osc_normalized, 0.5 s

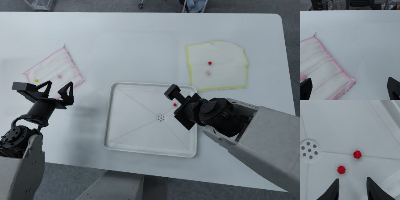R 384 -228 77, 19 23 -95, 79 -62 0, 34. L 441 248 125, 93 0 -37, -1 -100 -2, 89. Camera 323 -145 541, 19 8 -98, 8 -99 -7

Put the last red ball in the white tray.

[0.263, -0.178, -0.013, -0.050, 0.052, -0.002, 0.50, 0.000, 0.000, 0.000, 0.000, 0.000, 0.000, -0.98]
